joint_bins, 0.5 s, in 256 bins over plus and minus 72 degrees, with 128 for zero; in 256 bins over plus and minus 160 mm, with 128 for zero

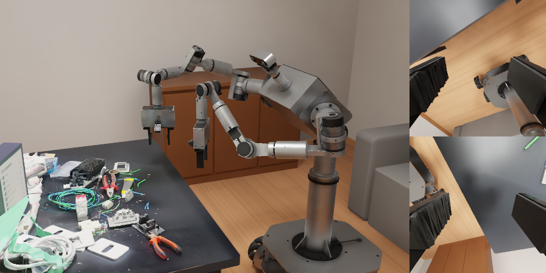R joints 67 79 -34 -28 117 100 -32, 770 -197 117, -5 -13 -99, 93 -36 0, 72. L joints -39 105 -63 -57 -32 134 -39, 658 55 105, -1 0 -100, -48 -88 0, 72. Base. Camera 1225 1665 833, -32 -88 -34, -94 34 0

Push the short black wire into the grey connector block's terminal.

128 128 128 128 128 128 128 255 128 128 128 128 128 128 128 252 147 132 128
